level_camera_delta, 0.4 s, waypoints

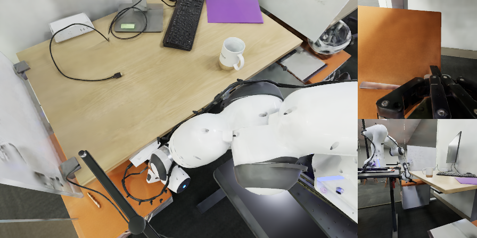R -198 883 307, -66 44 62, 69 1 73, 1. Camera 676, 1 89 45, 100 -1 0

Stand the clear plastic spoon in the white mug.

R500506499500500497499
